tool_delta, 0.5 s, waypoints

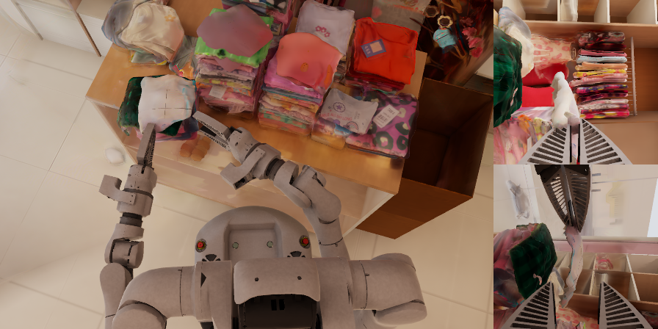R -116 1029 491, -76 22 61, -18 -97 14, 58. L -258 1056 486, 15 -7 99, -1 -100 -7, 9. Camera 1365, 0 94 34, 100 0 0

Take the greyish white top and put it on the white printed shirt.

R503481552482501500495 L500500500500500500491
